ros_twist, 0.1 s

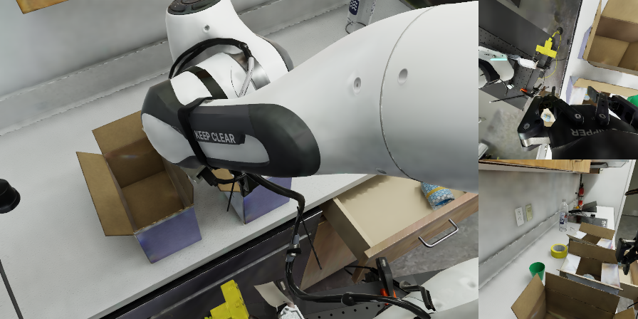R 333 186 442, -7 -6 -100, 86 50 -9, 79. Camera -76 219 1060, 59 -7 -81, -17 -98 -4

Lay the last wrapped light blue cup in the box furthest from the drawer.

twist: {linear: {x: 0.079, y: -0.285, z: -0.005}, angular: {x: -0.03, y: -0.07, z: 0.51}}
gripper: {position: 0.078}
